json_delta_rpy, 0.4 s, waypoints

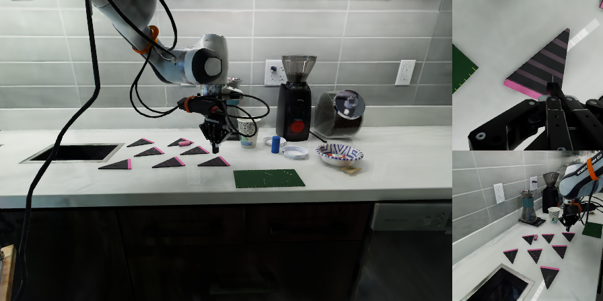R 669 214 46, 0 0 -100, -24 97 0, 1. Camera 261 -426 351, 53 76 -38, 82 -58 0

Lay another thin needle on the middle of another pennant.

{"arm": {"position": {"x": -8.7, "y": 73.2, "z": 14.2}, "rotation": {"roll": 0.1, "pitch": 0.2, "yaw": -11.2}, "grip": 0.00}}
